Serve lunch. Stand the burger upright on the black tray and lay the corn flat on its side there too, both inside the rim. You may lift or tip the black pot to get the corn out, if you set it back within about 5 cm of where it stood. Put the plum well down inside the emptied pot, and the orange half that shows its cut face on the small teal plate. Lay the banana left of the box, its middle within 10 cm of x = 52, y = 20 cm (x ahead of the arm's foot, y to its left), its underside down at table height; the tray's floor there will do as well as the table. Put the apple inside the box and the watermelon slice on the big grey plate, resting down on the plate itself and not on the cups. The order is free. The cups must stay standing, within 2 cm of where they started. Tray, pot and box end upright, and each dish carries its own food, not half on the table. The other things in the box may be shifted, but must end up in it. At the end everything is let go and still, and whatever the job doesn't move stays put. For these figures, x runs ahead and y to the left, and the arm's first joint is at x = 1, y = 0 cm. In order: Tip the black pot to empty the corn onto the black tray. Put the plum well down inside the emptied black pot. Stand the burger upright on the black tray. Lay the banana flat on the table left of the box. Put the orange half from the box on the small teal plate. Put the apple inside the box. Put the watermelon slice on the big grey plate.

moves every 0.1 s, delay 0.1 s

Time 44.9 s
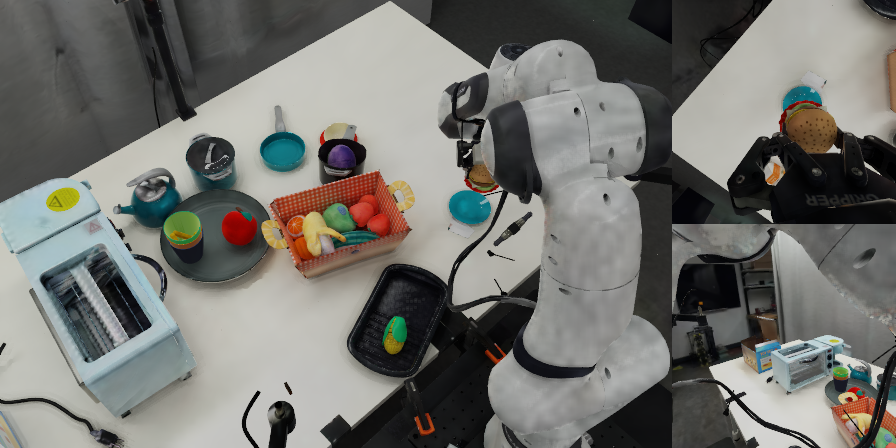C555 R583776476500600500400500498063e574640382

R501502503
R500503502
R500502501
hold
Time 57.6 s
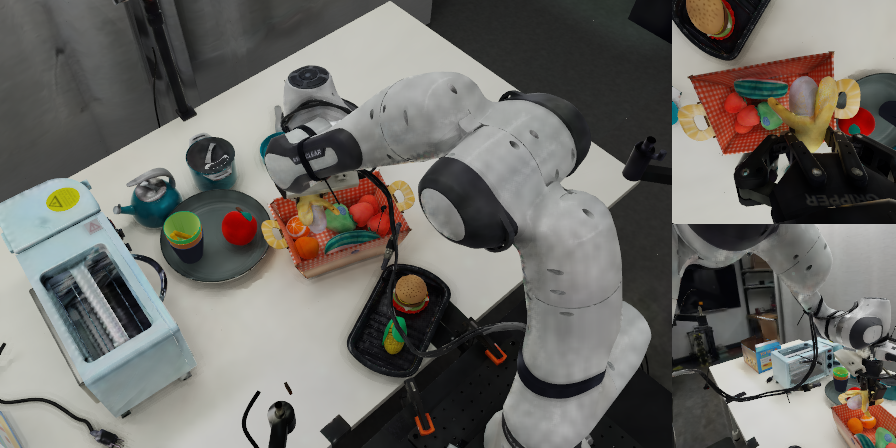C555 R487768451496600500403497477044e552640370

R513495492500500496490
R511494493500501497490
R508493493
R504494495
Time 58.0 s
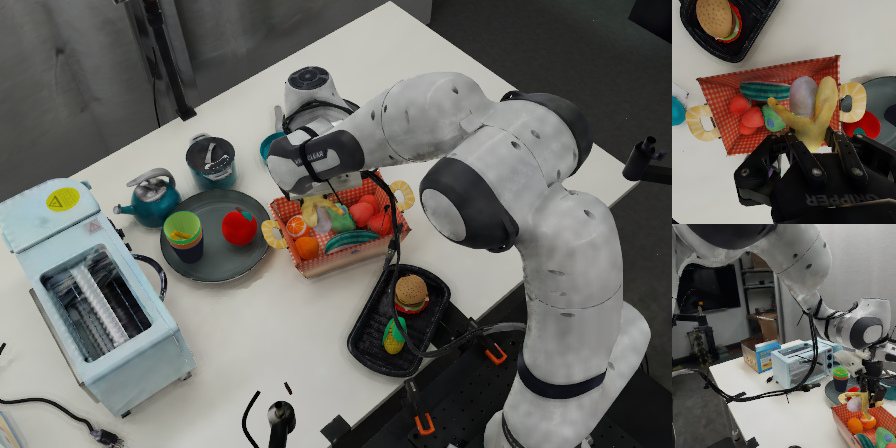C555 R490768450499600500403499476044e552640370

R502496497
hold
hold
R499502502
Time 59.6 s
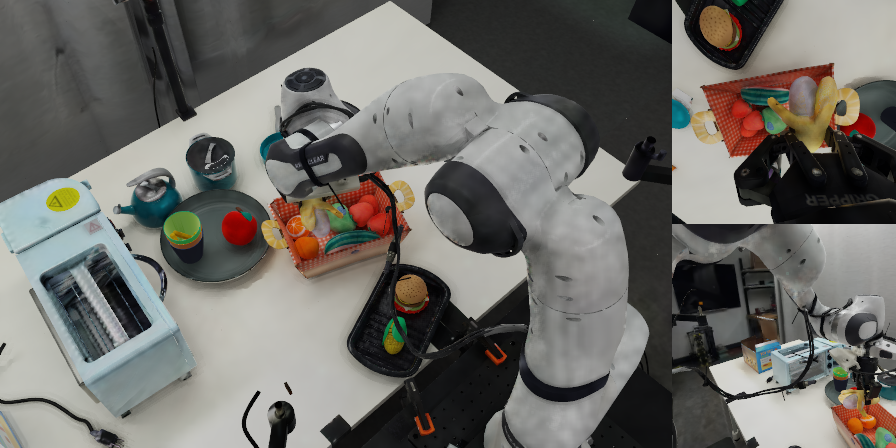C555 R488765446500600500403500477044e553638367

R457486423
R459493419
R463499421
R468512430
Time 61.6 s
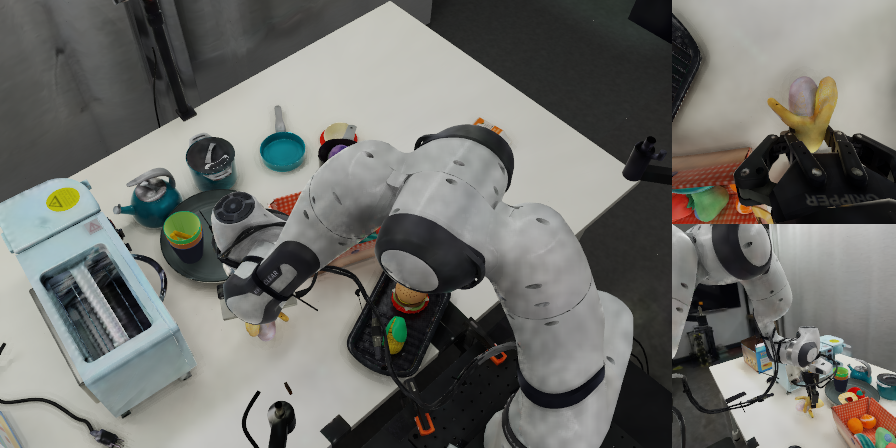C555 R462793403501600500403501477048e535647362

R499497501500500501524
R499497501500500501515
R499497501500500501506
R499497501
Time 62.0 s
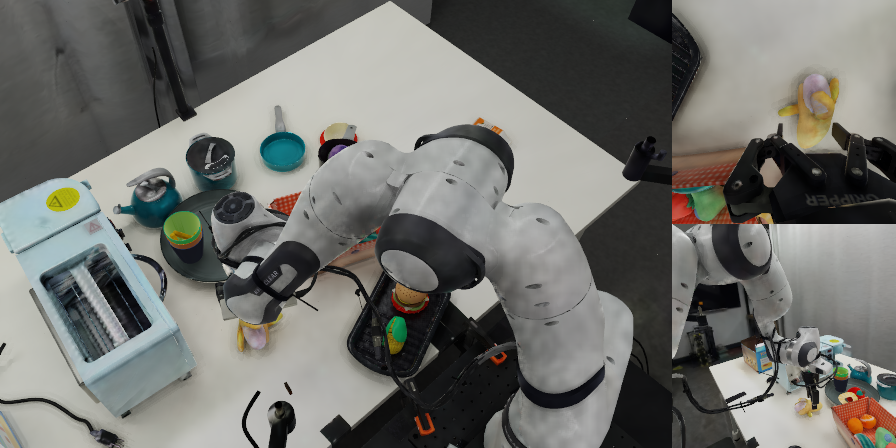C555 R462793403501600500403501477075e535647362

R499498501
R500498500
R500498500
hold
hold
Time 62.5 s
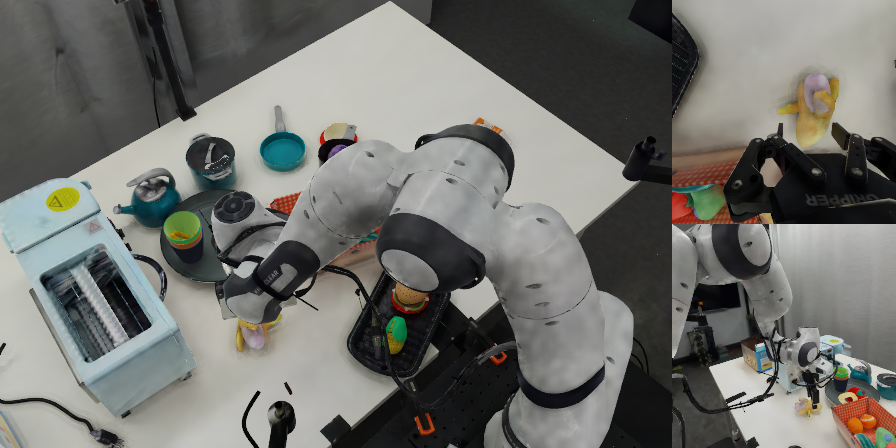C555 R461793403500600500403500477075e535647362

hold
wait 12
R501491500
R501482500
R501465500
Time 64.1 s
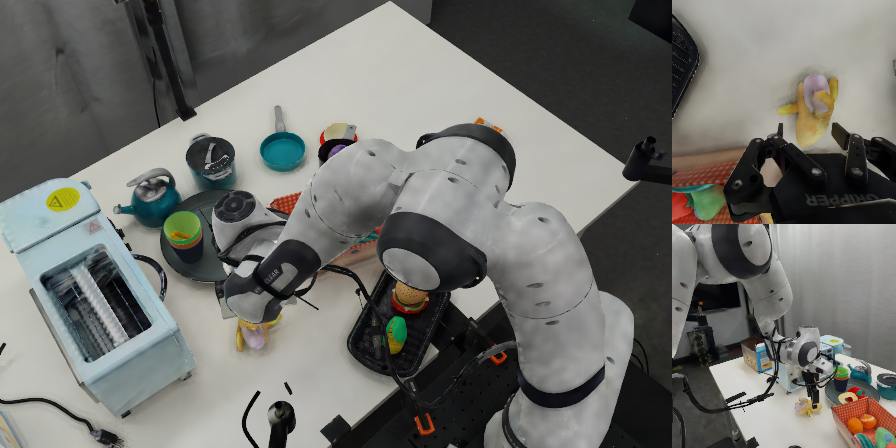C555 R461792403500600500403500477075e536646362

R501450500500501500500
R507443510501506502500
R512442520502511505500
R524456541502517507500
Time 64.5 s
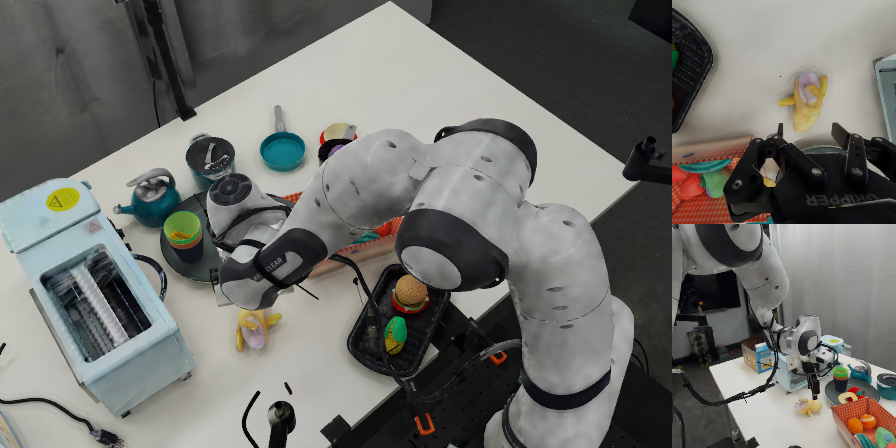C555 R461780405499600501402499478075e542641360

R534470557502520509500
R538487568502521510486
R537499574503520510486
R534510574504519510489
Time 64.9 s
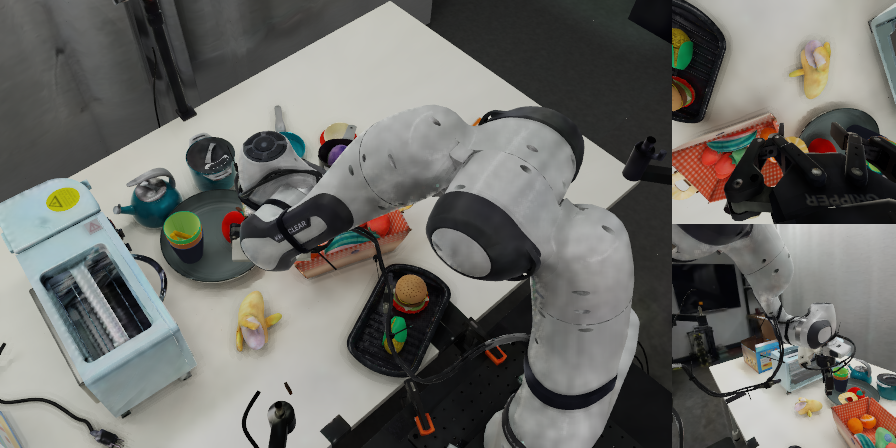C555 R470770422492600505400492496068e550636360

R530517573504518510500
R523523565504516509500
R518527558504514508500
R509526545504510506500
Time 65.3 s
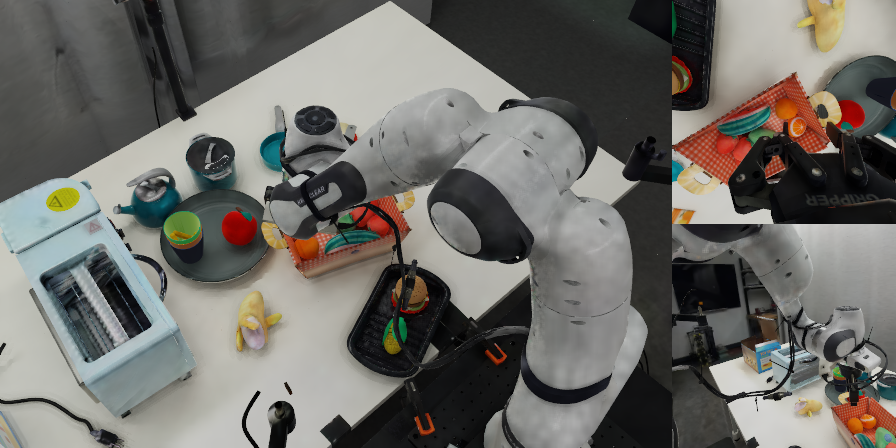C555 R482772442485598511402484513061e553638366

R502522536503508505500
R494515525502505504500
R490510517501503503500
R488506512501501503500
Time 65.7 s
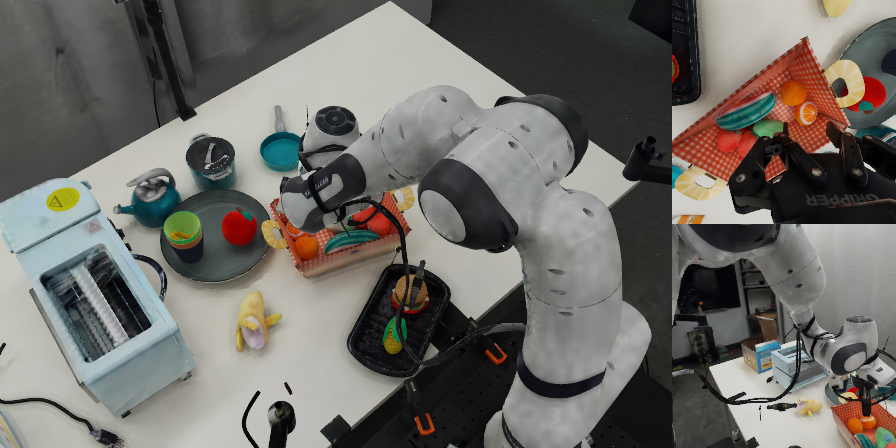C555 R487777450483598514404480520061e551641370

R488505510
R489505509
R490505509
R492505508
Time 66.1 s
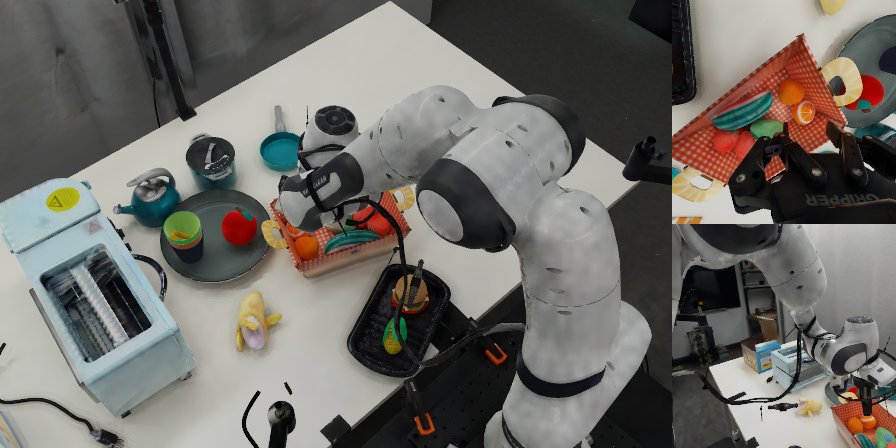C555 R485777451482597515404479520061e551641371

R495505506
R497504504
R499501502
hold
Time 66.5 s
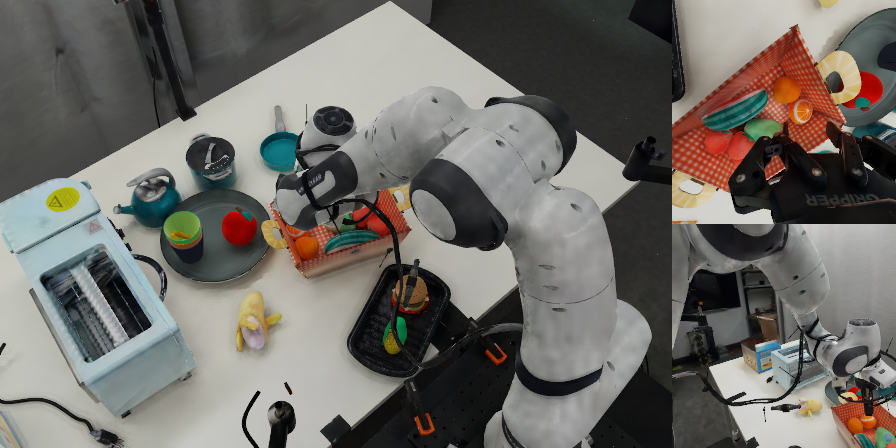C555 R484779453481597515405478521061e549643372

R500498499
R501498498
R501498498
R502498498
R502498498
R502498498
R502498498
R502498498
R497510501500502500500
R493522504500504500500
R490538506500505500500
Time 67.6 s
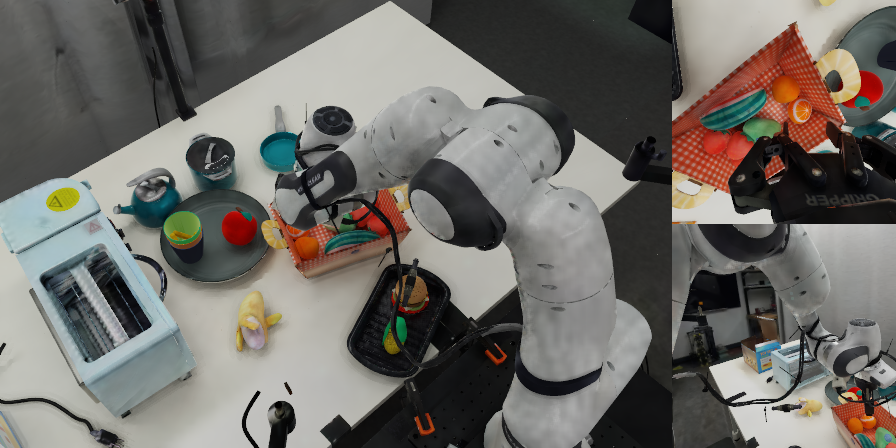C555 R483779454481597515405478521061e548644373

R486553509500506500500
R485554511500505500500
R485551512500504500500
R486542512
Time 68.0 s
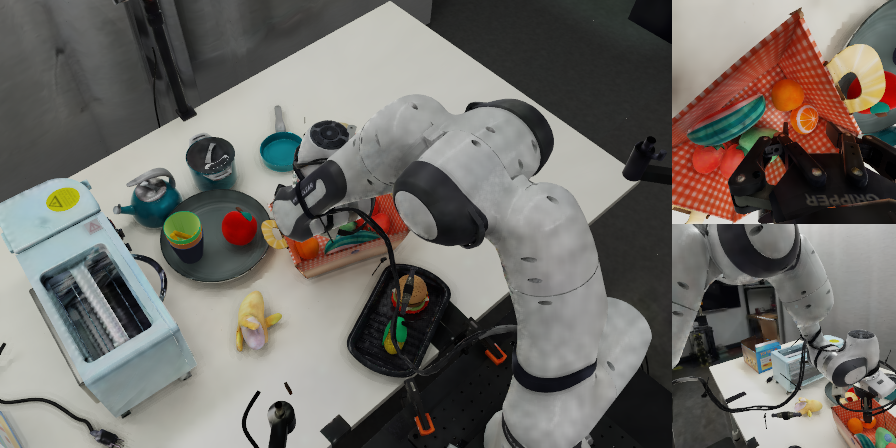C555 R482790454481597515405478523061e544649377

R487534512
R492520508
R496510503
R497505501500502501460
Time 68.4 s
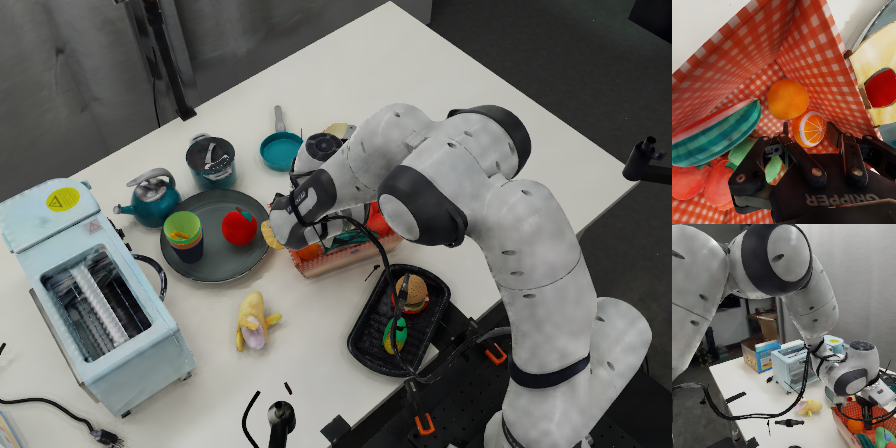C555 R481798455482597515405478524061e541655381

R497503500500502500460
R497503500500502500460
R497503501500502500460
R497503501500502500460
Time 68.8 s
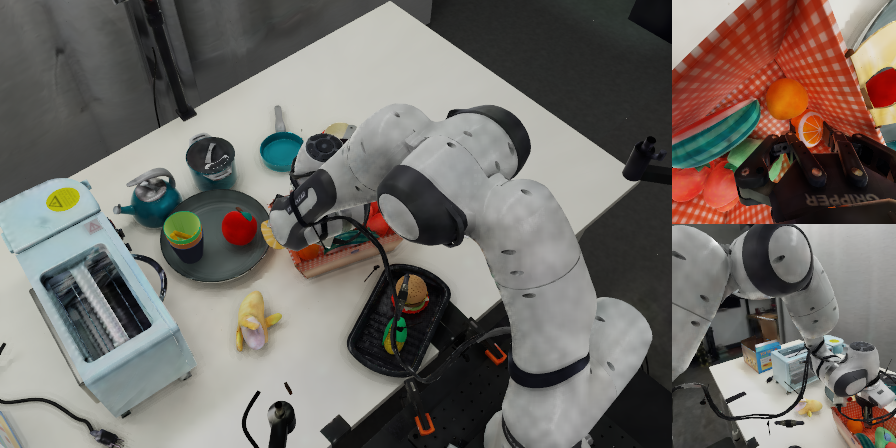C555 R480798455482597515406478524043e541656381

R497503501500502500460
R497503501500501500460
R497503500
R498503500
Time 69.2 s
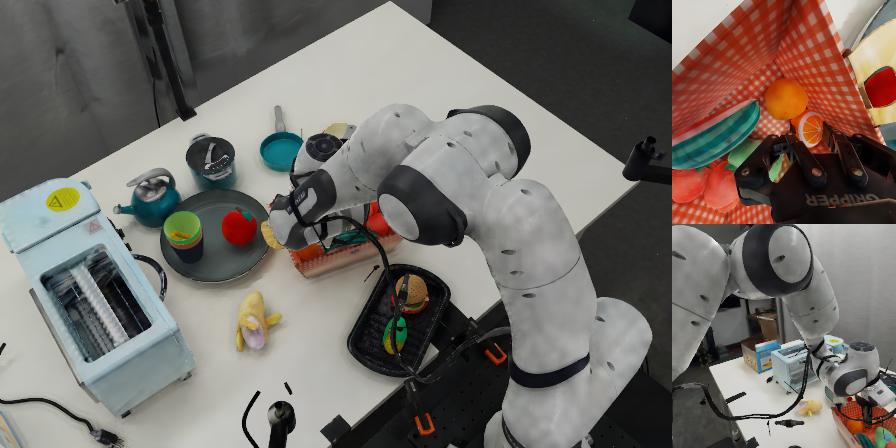C555 R480798455481597516406478526043e541656381

R498503501
R499503501
R501494500
R503485498
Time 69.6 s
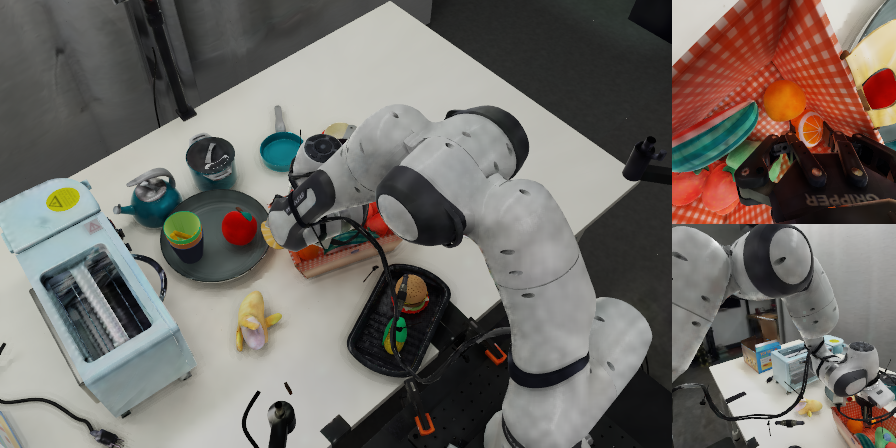C555 R480799455481597515406478526043e540656381

R505463497
R507443495
R509429493
R512423489
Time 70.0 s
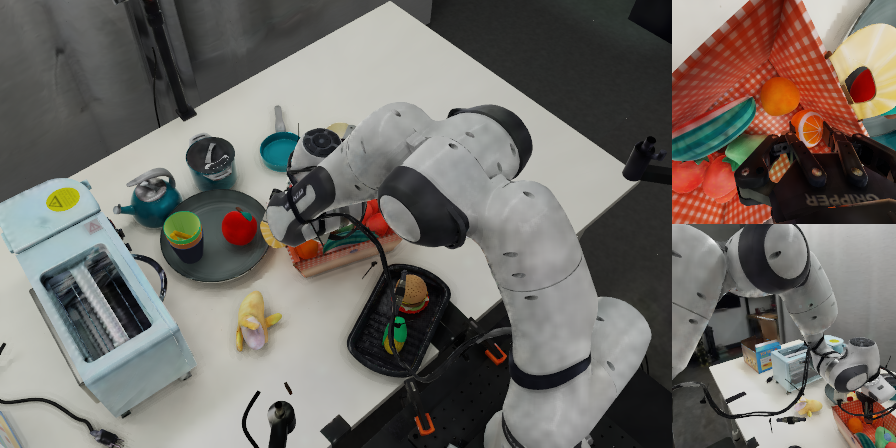C555 R478793457481597517406477526043e541653379

R515434486
R517449484
R517470485
R517485486
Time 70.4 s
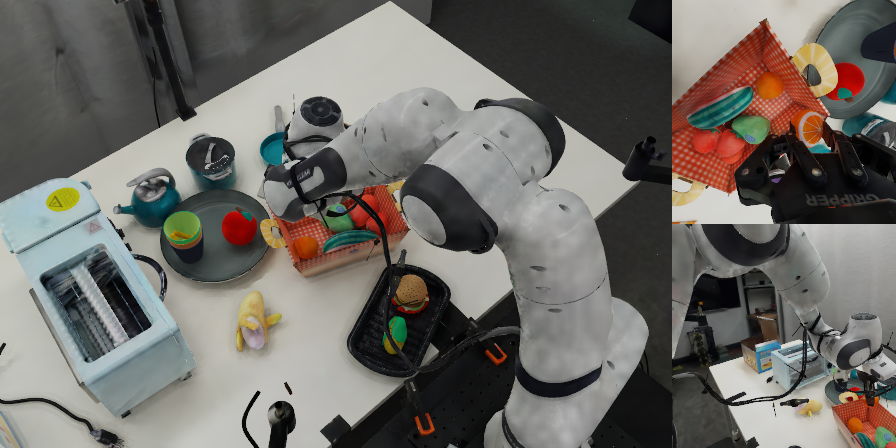C555 R478774457480596517407476526043e547644372

R515494488
R514497489
R513496490
R512495492
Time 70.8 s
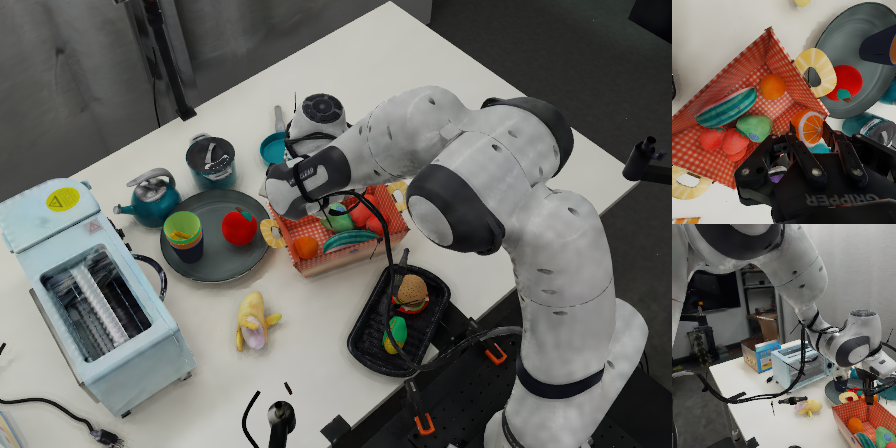C555 R479773456480597516406476526043e548643371

R510494492
R507493494
R504494496
R502497498
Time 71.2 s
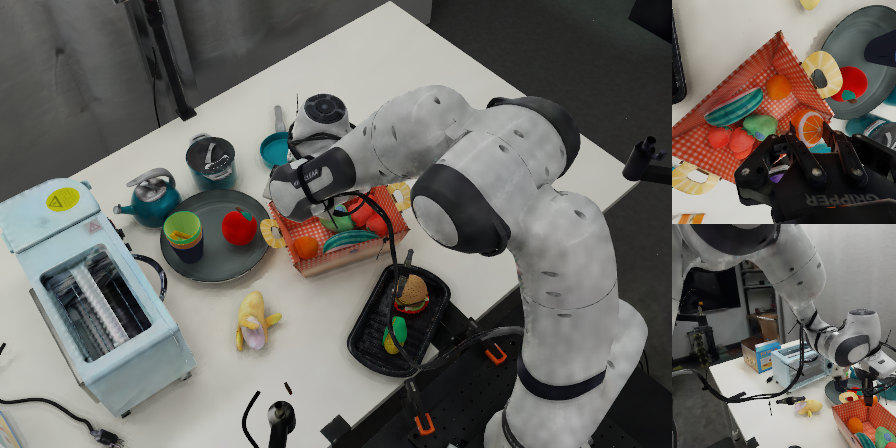C555 R481772454482597516406478526043e549641370

hold
R499502501
R499503502
R498502502
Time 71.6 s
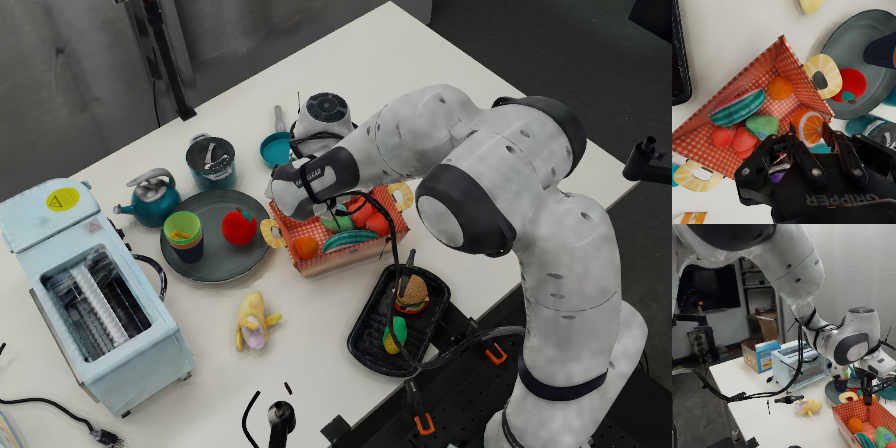C555 R482771453482597515406478526043e551640369

R498502502
R498502502
R498502502
R498502502
R498502502
R506498504
R513493506500502500490
R536489510499503499490
R556486513498504499490
R577485514497504499490
R590485513497503499490
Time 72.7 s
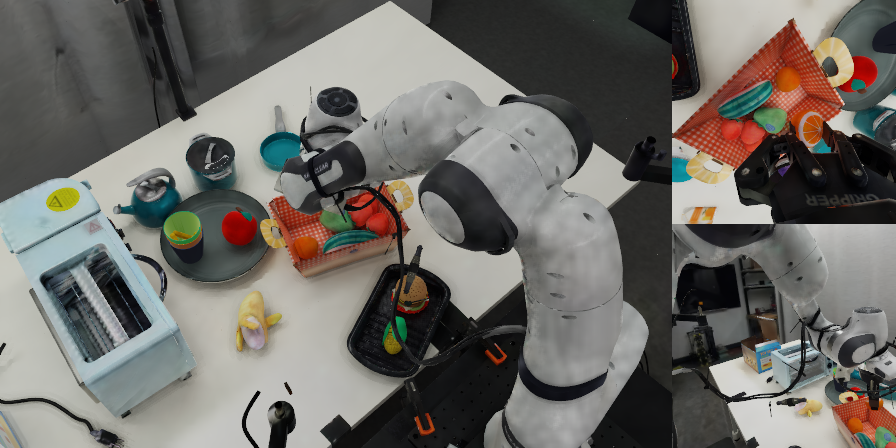C555 R491771458484597516407480529043e553639369

R594486511496503500490
R593487508496503500490
R589489506496503501490
R586491506496502502490
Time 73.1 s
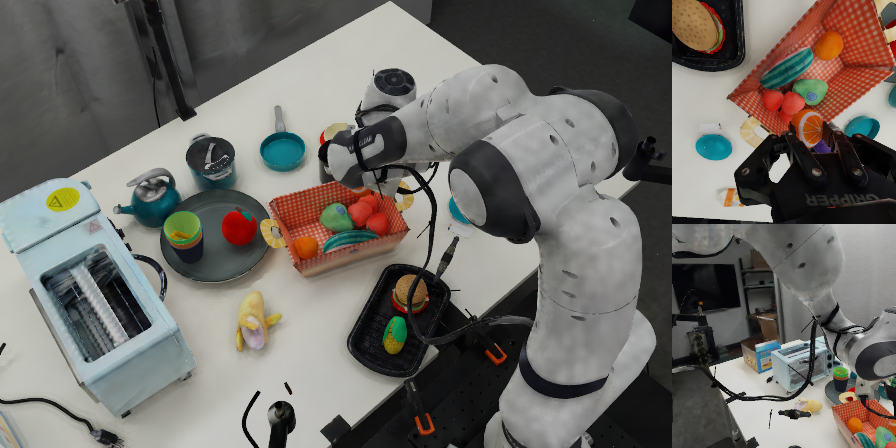C555 R519769465488598514408484535043e562636370

R582494507496502502490
R581496508496502502490
R578500509497503502490
R575504510497503502490
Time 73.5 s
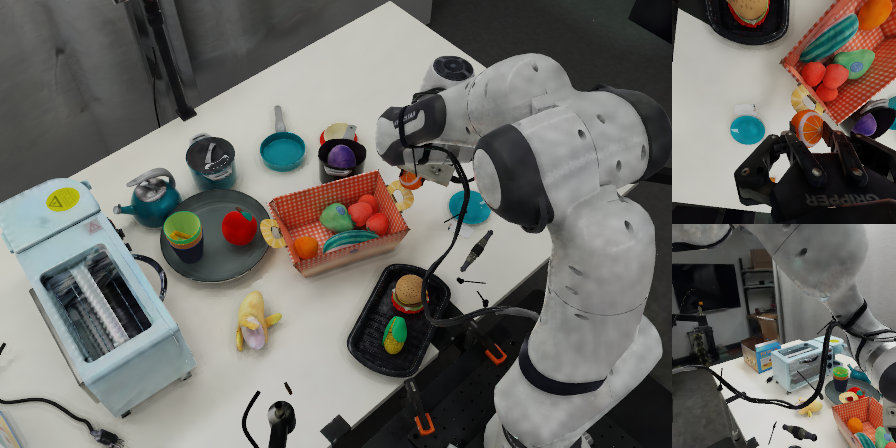C555 R546769469491599511409487539043e569634371

R571511510497503502490
R568518512497503502490
R560534517497503502490
R553546522497503502490
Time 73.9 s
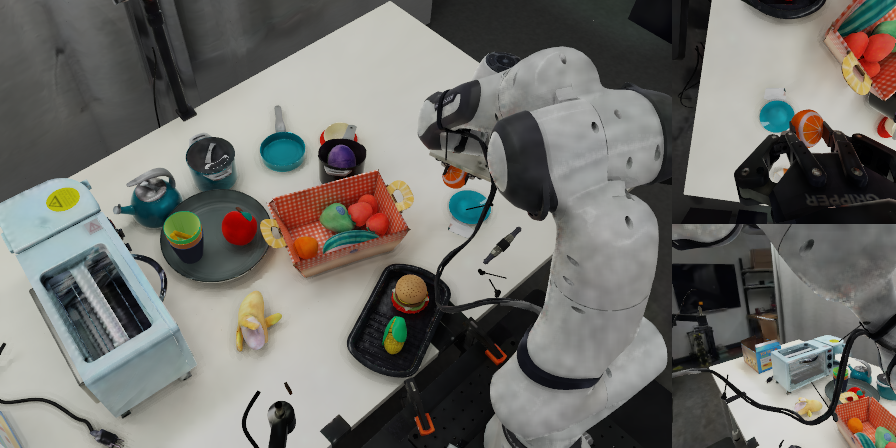C555 R569772472492599508411489544043e574635374

R537553522497503501490
R523555520498502501490
R508547517
R499538515
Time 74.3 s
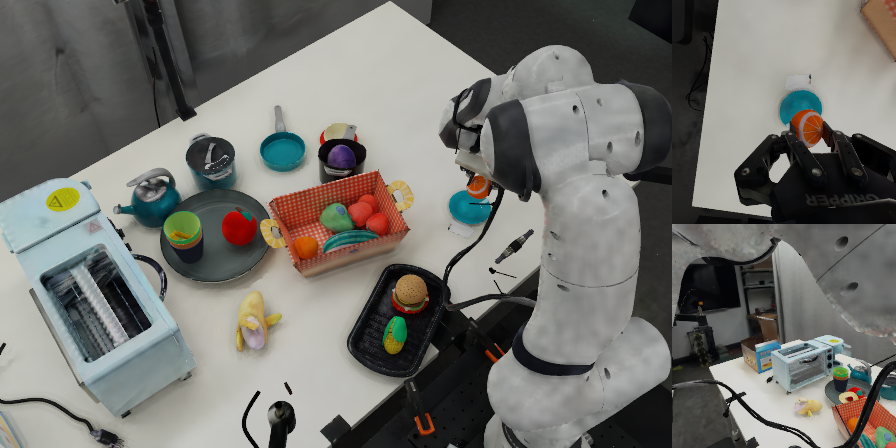C555 R582785474493600504413492548043e574642384

R496529514502499502490
R497522513502499503490
R498520512502500503490
R499519511503500503490
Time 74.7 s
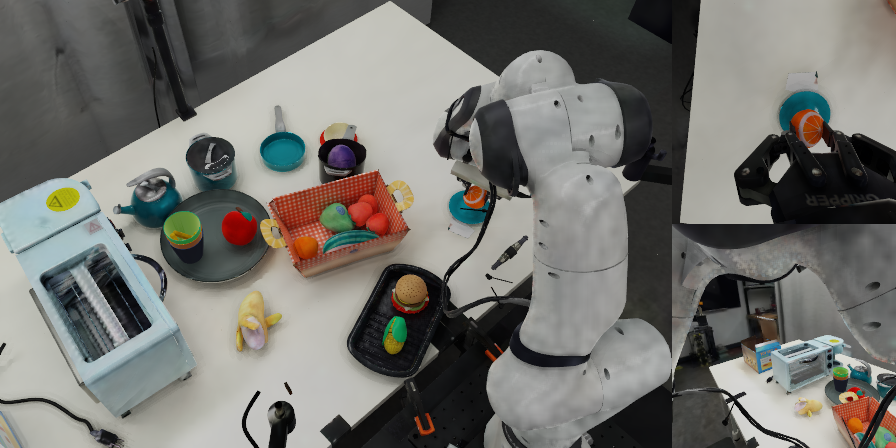C555 R582794475493600502413493548043e573648391

R500519510503500503490
R499518509503499503490
R499510506503499502490
R499503503503499502490
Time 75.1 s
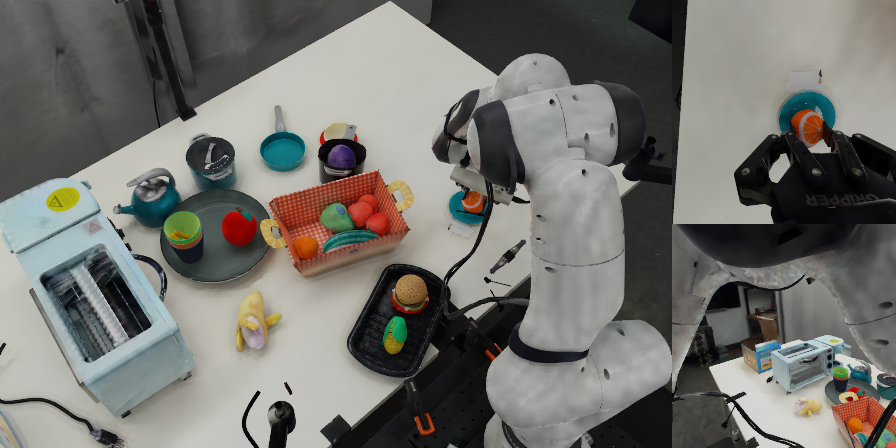C555 R582799475493600502413493548043e573651394

R498499504503500502519
R498498504503500503519
R498498503503500503519
R498498503503500503513
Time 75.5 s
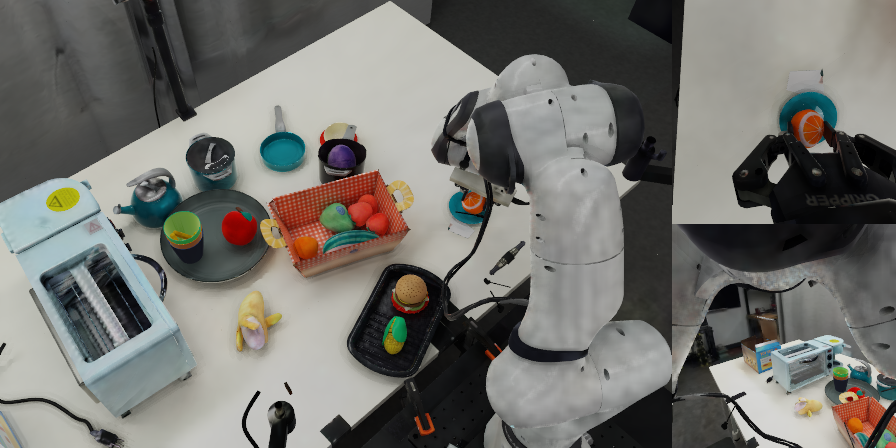C555 R582800475493600503413493548053e573651394

R498498503503500502505
R499498503502499502500
R499498502
hold
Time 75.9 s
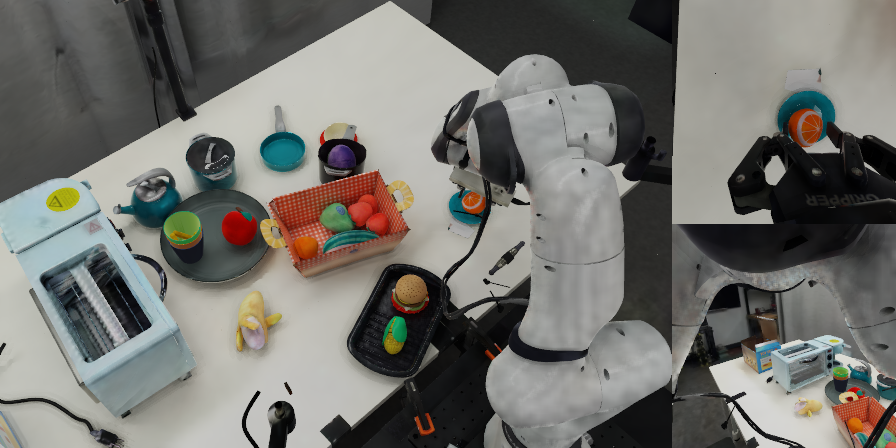C555 R582800476492600504413491548062e573651394

hold
hold
hold
R499498500
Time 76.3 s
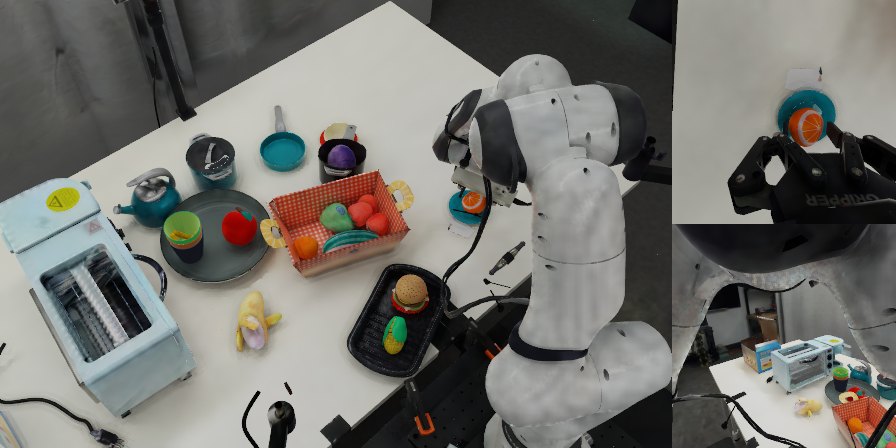C555 R582800476491600505413490548062e574651394

hold
hold
hold
hold
hold
R500501498
R500501498
R500501498
R500501498
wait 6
R500489500
R500479500
R498461499500497500500
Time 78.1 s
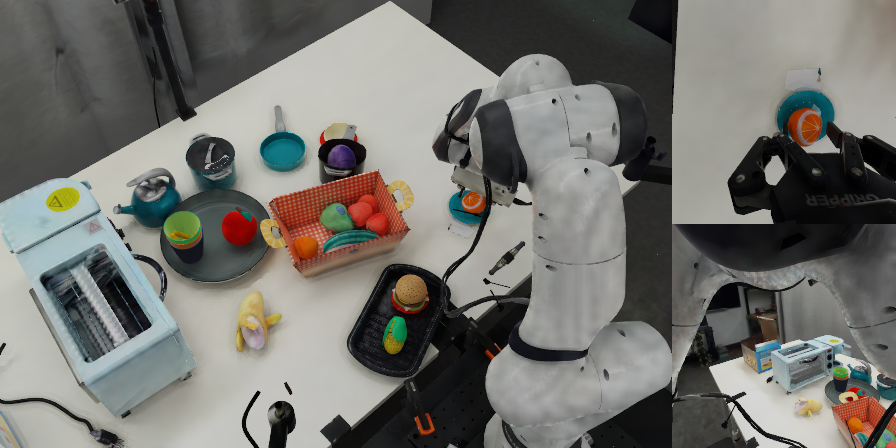C555 R582799476491599505413490548062e574650393

R497445498500494500500
R479435493499482498500
R462431489499473498500
R439441484499466497500
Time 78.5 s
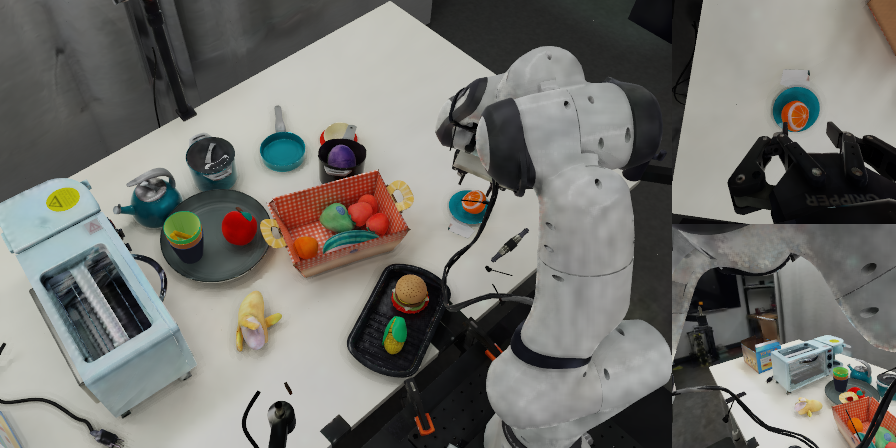C555 R579786477490599504409489539062e574644387

R424454481500462497500
R416471479500462496500
R413484480500463496500
R414493482501465496500
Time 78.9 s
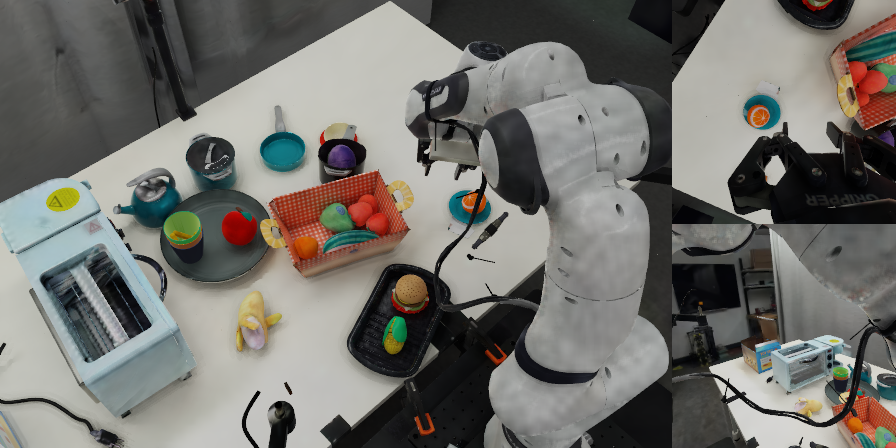C555 R555771472490600500401490504062e571637377

R416498485501466496500
R416500489501467496526
R415500493501468496526
R414503497502468496524
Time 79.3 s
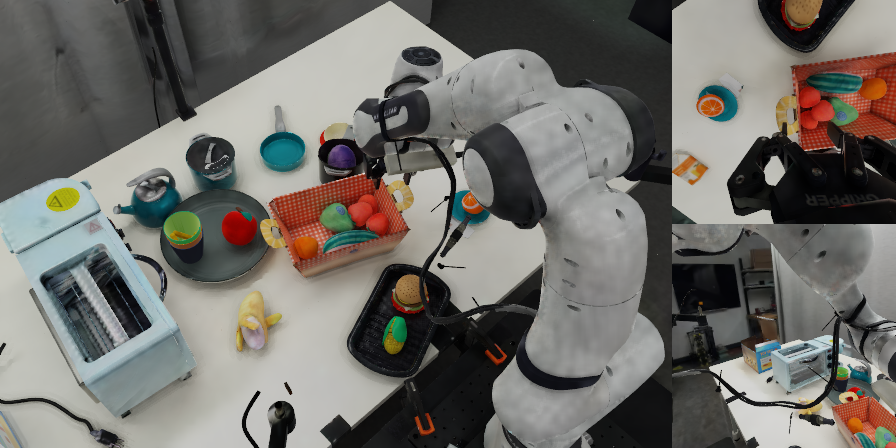C555 R528769464492600498405492471068e565637374

R412507500502468496515
R411512501502468496506
R410514501502468496500
R408517502502469496500
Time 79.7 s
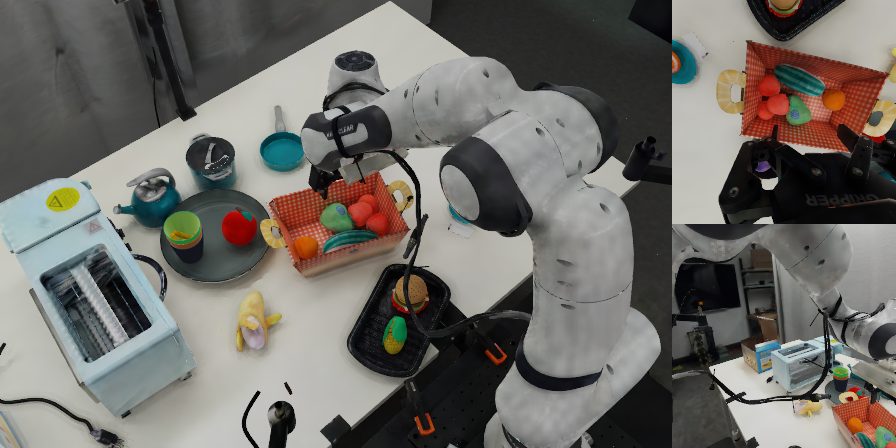C555 R501768459495600497419494442088e558640374

R407518503502469496500
R406519503502469496500
R406520504503468496500
R414521505503471497500
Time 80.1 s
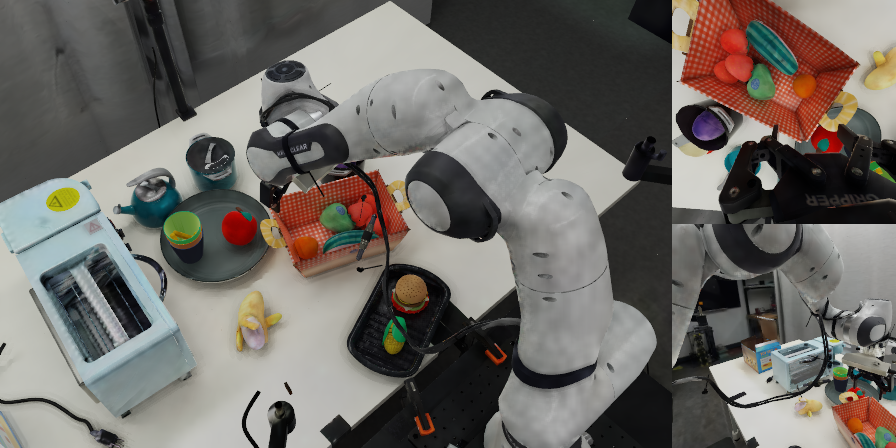C555 R474770454497600497440496420088e547648378

R422522507503474497500
R440521509502480498500
R454519512502485498500
R472515514502491498500
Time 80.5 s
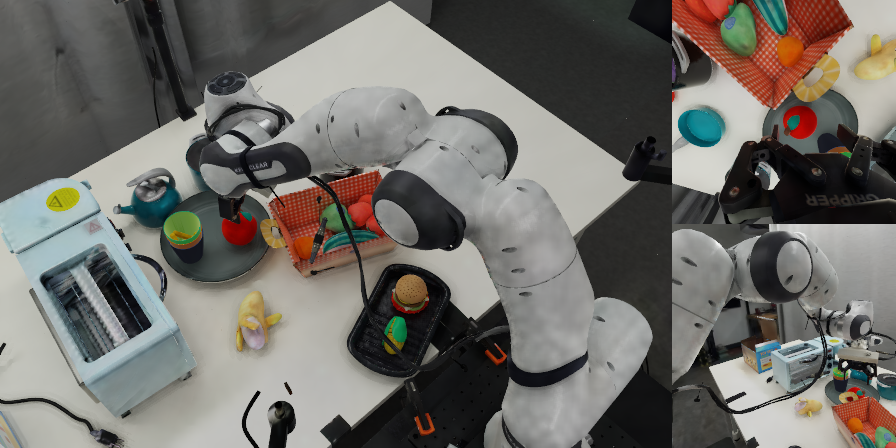C555 R453773451498600498462498408088e538658381

R485512514502495498500
R492510512502497498500
R496509510502498498500
R497508509
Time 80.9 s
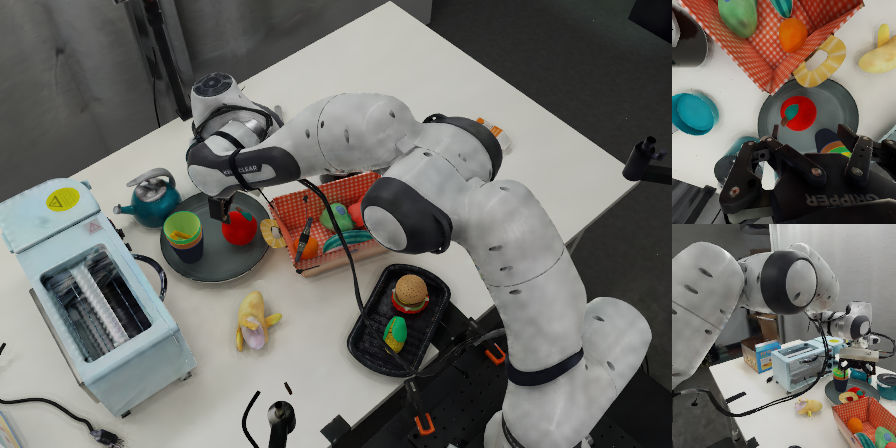C555 R448774452499600498467498406088e535663382

R498509508
R497509507
R497507504
R498504502
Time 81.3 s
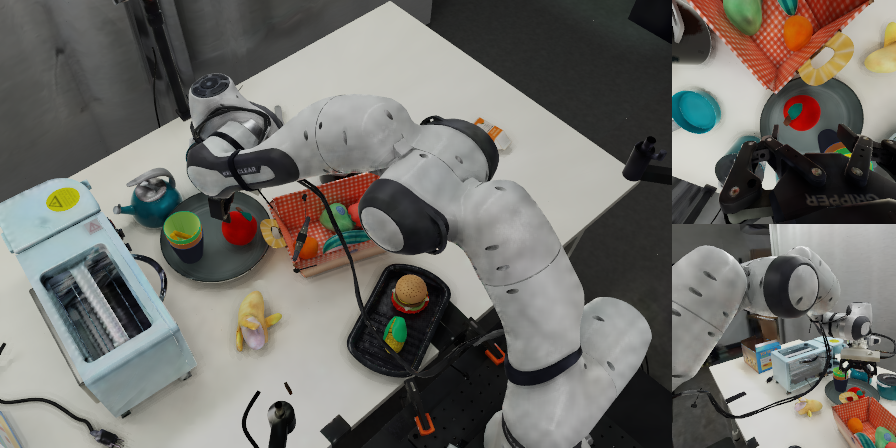C555 R448776454500600500468500405088e534665383

hold
R500498500
R501497499
R502498499
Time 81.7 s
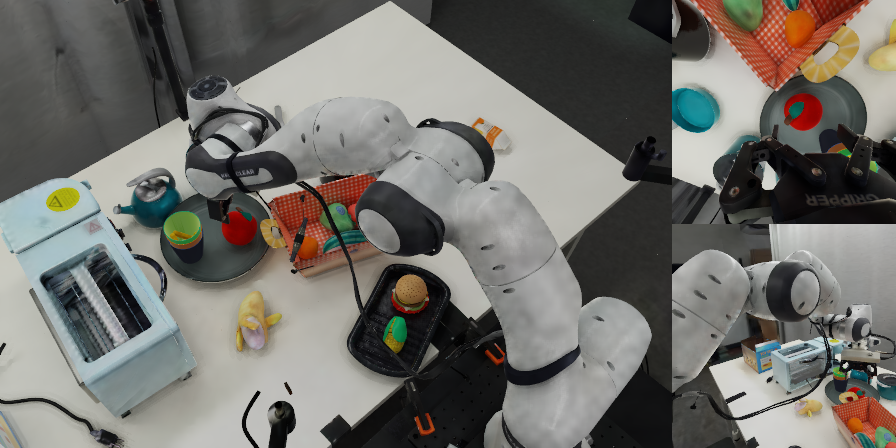C555 R447777454500600500468500405088e533667383

R502499499
R503499499
R503499499
R502499499
R502499498
R502499498
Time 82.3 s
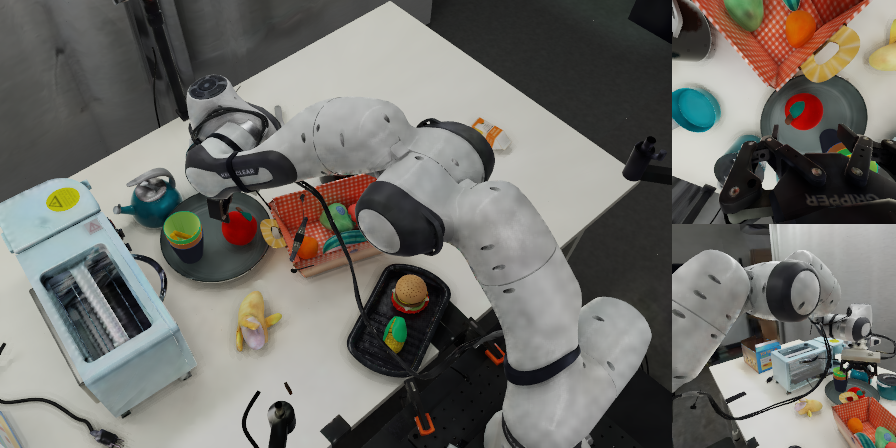C555 R447777454500600500468500405088e533667383

R502499498
R499510500
R496521501
R496537501
R495550501
R494551503
R493547505
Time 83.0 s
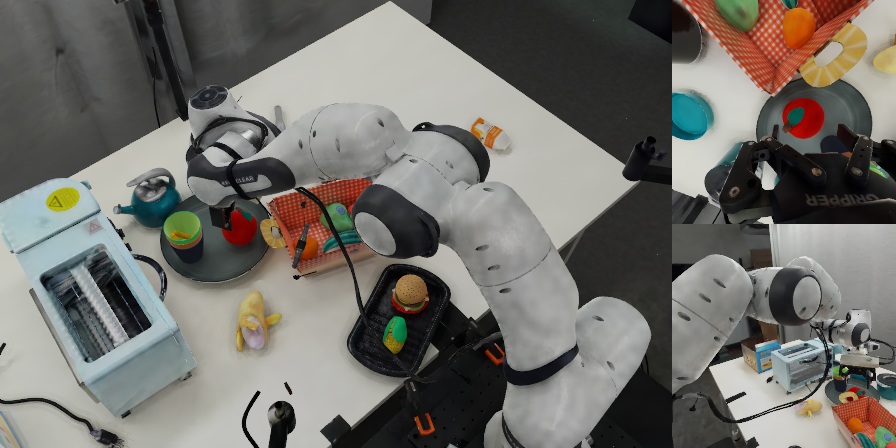C555 R448785453502600499468500405088e532669384

R492538507
R491530509
R493517507
R496508504
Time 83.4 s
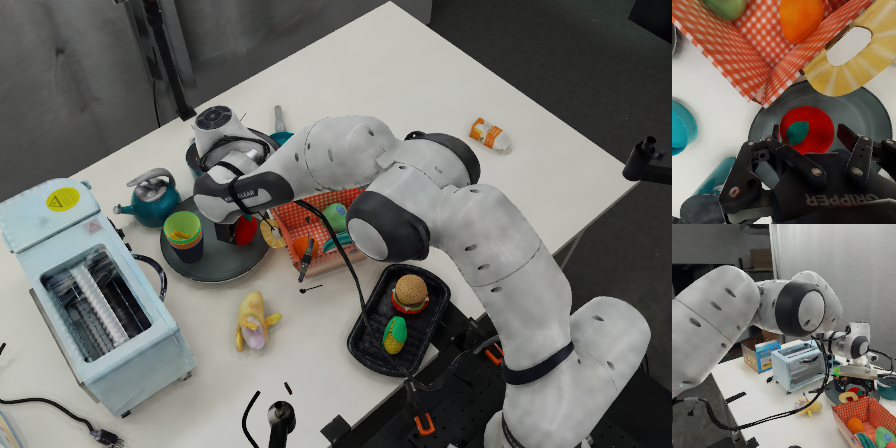C555 R449795452502600498468499405088e530675386

R496503503502500502460
R496502503501500502460
R497502503501500502460
R497502503501500502460
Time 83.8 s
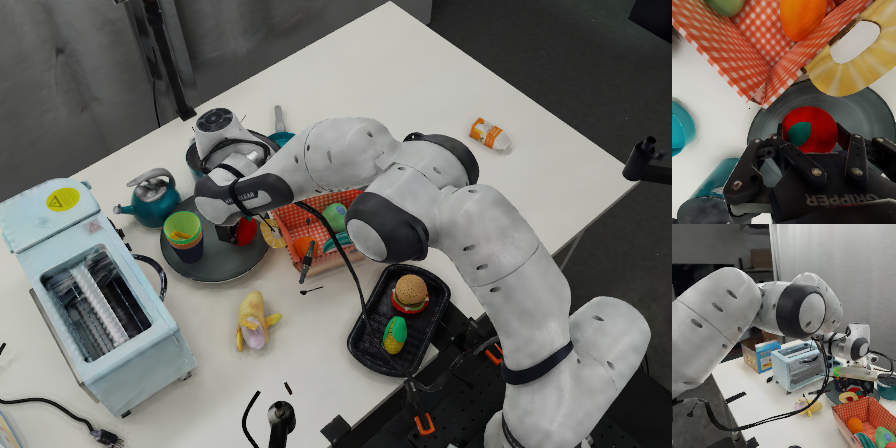C555 R448796452502600499468499405073e530675386

R497502502501500502460
R497502502501500502460
R498503502501500502460
R499503501
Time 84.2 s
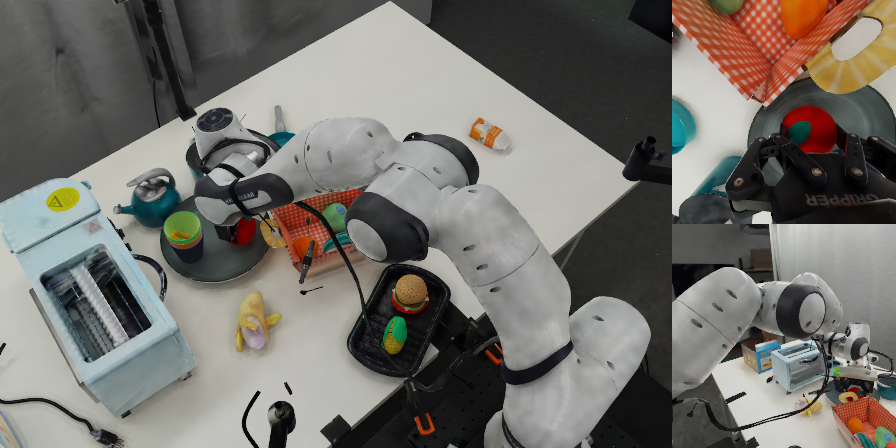C555 R448796453501600499468500405069e530675386

R500503500
R501502500
hold
R502493500
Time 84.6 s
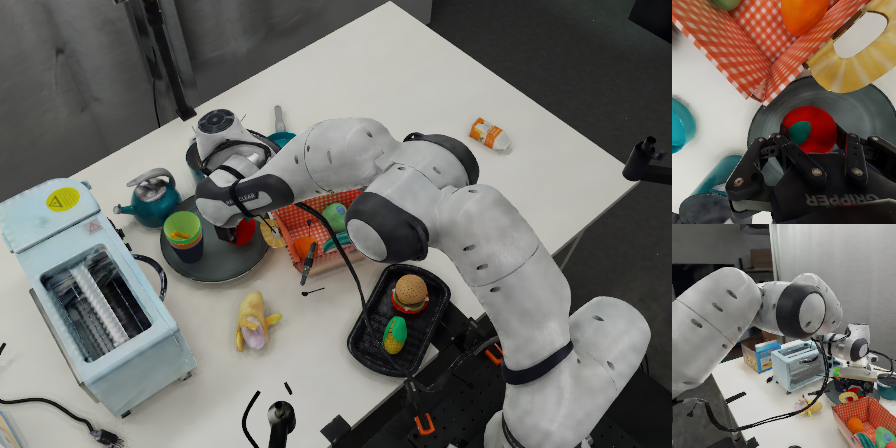C555 R447796453500600500468500405069e530675386

R502485500
R503466500
R505448500
R506436498
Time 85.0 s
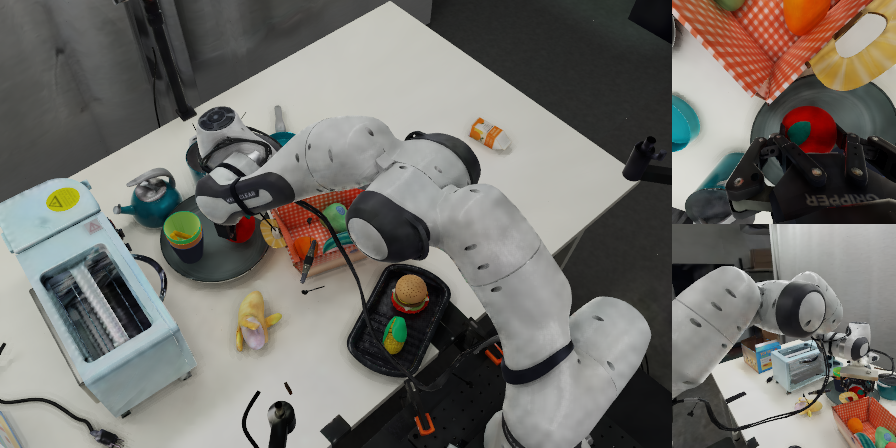C555 R447794454499600501468501405069e530674386

R508431495
R509441493
R508454491498499498490
R508473491497499498490
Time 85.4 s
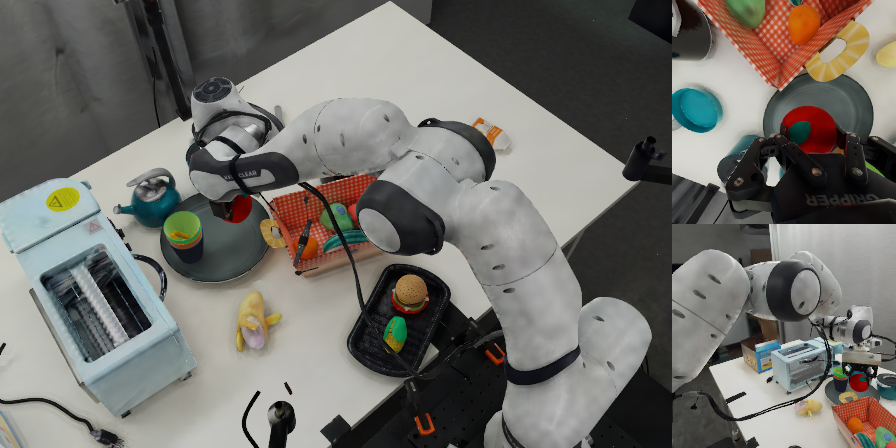C555 R447777456499600502467501406069e534666383

R506486491497499498490
R505494492
R504496493
R503495494
